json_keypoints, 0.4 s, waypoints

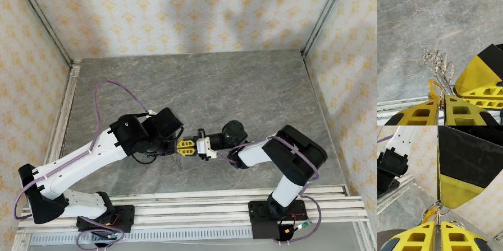R 176 34 195, -16 98 7, 81 9 58, 3. L 169 66 219, 30 -24 -93, -2 -97 24, 3. Camera -170 -3 975, 48 0 -88, -3 -100 -2
{"right": {"points": [195.0, -84.4, 186.7, 166.4, 32.8, 188.0, 185.3, 34.9, 201.6]}, "left": {"points": [133.5, 94.6, 330.3, 169.2, 55.1, 222.1, 169.5, 77.6, 216.5]}}

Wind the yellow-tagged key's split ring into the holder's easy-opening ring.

{"right": {"points": [195.7, -84.2, 185.7, 167.8, 32.9, 188.9, 183.9, 34.7, 200.7]}, "left": {"points": [134.6, 94.0, 329.9, 168.9, 56.5, 220.7, 169.1, 75.9, 216.0]}}
